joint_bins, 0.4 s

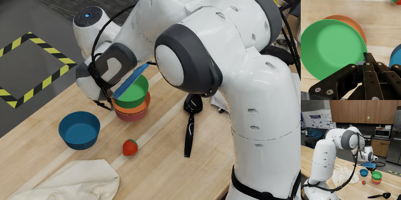R joints -11 20 -2 -123 -17 145 0, 561 -160 116, 0 -19 -98, -1 98 -19, 2. Camera -100 472 1157, 42 -50 -76, -77 -64 0

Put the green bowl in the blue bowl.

153 137 138 140 123 118 165 0
